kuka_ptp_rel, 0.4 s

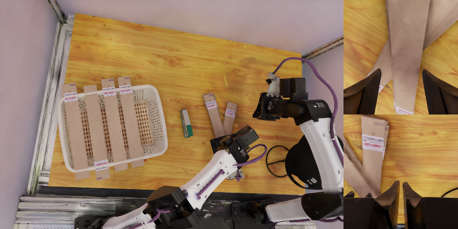R joints 3 113 99 -63 2 6, 398 -290 120, 22 -3 -97, -7 -100 1, 4. L joints -57 143 127 -58 17 109, 292 -176 45, -10 -39 -92, -23 91 -36, 57. Camera 302 198 827, 13 -19 -97, -2 -98 19

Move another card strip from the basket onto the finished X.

R: PTP_REL {A1 0.00, A2 -0.06, A3 -0.09, A4 -0.10, A5 -0.10, A6 -0.05}
R: GRIP(4.3)
L: PTP_REL {A1 -0.03, A2 -0.04, A3 -0.15, A4 0.12, A5 -0.19, A6 0.24}
L: GRIP(57.3)
